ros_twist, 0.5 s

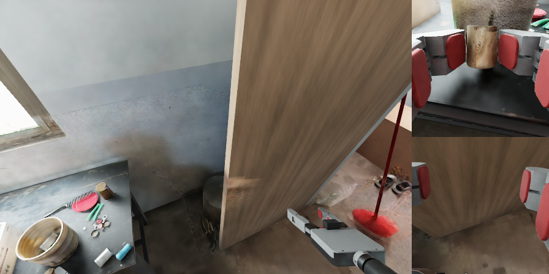R 384 -408 105, 74 0 -67, 1 -100 1, 106. L 192 557 34, 82 52 -25, 53 -85 0, 28. Base. Camera 78 2 839, 72 0 -70, 0 -100 0

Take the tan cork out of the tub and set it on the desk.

right_twist: {linear: {x: 0.000, y: 0.000, z: 0.000}, angular: {x: 0.00, y: 0.00, z: 0.00}}
right_gripper: {position: 0.106}
left_twist: {linear: {x: -0.054, y: 0.090, z: -0.010}, angular: {x: 0.02, y: -0.02, z: 0.23}}
left_gripper: {position: 0.027}
cmd_vel: {linear: {x: 0.000, y: 0.000}, angular: {z: 0.000}}
